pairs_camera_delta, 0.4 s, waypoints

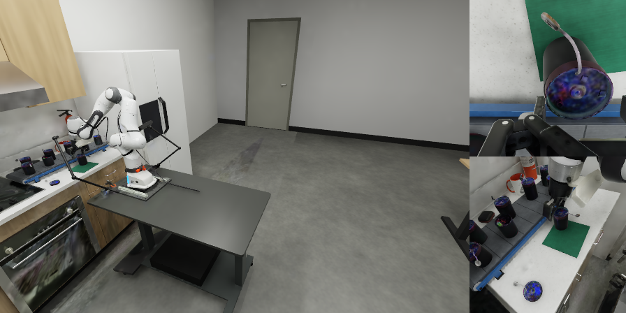R -1279 -3 1830, -24 83 50, -35 40 -85, 77. Camera 1081, 0 -89 -45

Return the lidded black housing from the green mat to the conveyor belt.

position x=+4 y=-2 z=+1 rotation rx=-0.4 ry=+0.8 rz=-0.8 grip=+1
